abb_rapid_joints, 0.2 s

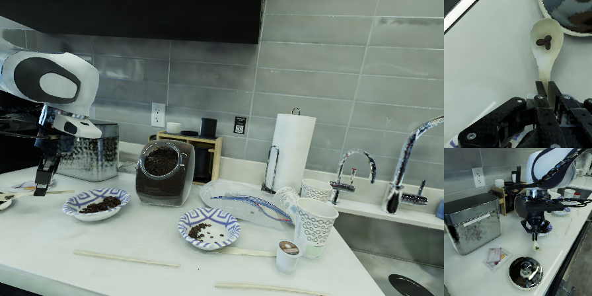R joints 29 11 6 -129 16 131 45, 388 322 58, -25 12 -96, 38 93 2, 10. Camera 267 -280 301, 84 51 -18, 54 -84 11
MoveAbsJ [28.8,10.8,5.7,-128.7,15.5,131.1,44.8], vmax, fine, tool0;
g_MoveTo 10.2;

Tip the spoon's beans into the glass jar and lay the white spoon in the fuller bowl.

MoveAbsJ [27.3,2.9,3.9,-130.4,13.6,126.4,51.7], vmax, fine, tool0;
g_MoveTo 0.0;
